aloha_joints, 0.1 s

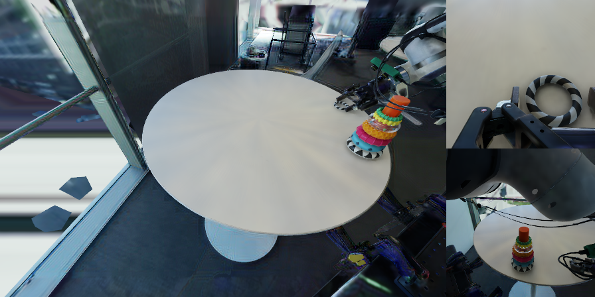R joints -34 62 -12 -72 65 98 45, 626 -302 10, 38 73 -57, 88 -47 0, 77. Camera 279 494 462, 60 -34 -72, -50 -87 0
[-0.592, 1.077, -0.218, -1.257, 1.138, 1.717, 0.794, 0.88]

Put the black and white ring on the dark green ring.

[-0.591, 1.071, -0.218, -1.262, 1.135, 1.715, 0.796, 0.88]
